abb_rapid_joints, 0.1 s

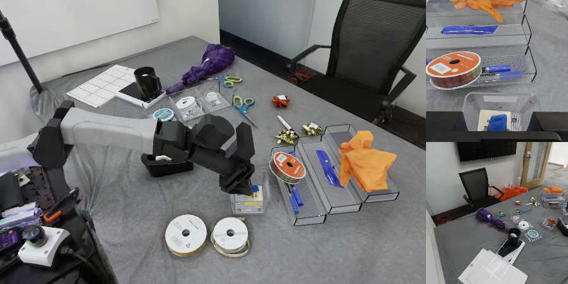R joints -35 167 153 -23 1 1, 571 -401 53, 65 -47 -60, -59 -81 0, 22. Camera 265 -733 624, 40 63 -67, 81 -58 -6
MoveAbsJ [-35.0,166.7,152.5,-22.7,0.6,0.7], vmax, fine, tool0;
g_MoveTo 22.0;

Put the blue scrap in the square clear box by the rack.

MoveAbsJ [-34.8,166.9,153.4,-21.8,1.8,1.0], vmax, fine, tool0;
g_MoveTo 35.2;
